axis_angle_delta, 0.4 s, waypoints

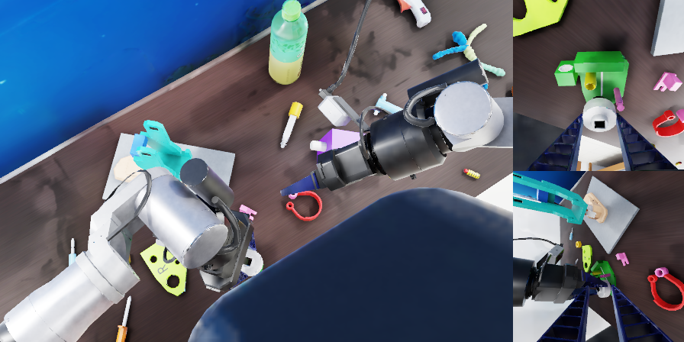R 277 -144 127, 33 76 -57, 4 -61 -79, 31. L 226 -30 39, -19 -18 -97, 66 -75 0, 44. Camera 136 6 878, 25 -15 -96, -52 -85 0

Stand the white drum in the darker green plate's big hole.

right position: 0.1 -0.8 -4.2; rotation: -0.94 0.02 0.33 28.8; gripper: 3.0
left position: 0.0 0.0 0.0; rotation: 0.18 -0.88 0.44 0.2; gripper: 0.0
